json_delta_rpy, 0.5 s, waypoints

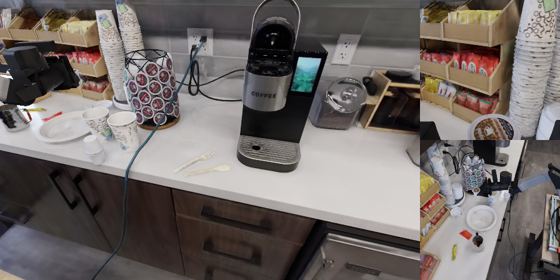R 607 109 197, 91 42 -3, 42 -91 3, 32. Camera 70 -580 453, 77 24 -59, 30 -95 0

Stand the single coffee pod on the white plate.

{"arm": {"position": {"x": 2.4, "y": 61.5, "z": -88.4}, "rotation": {"roll": 0.5, "pitch": 3.9, "yaw": -2.5}, "grip": 0.35}}
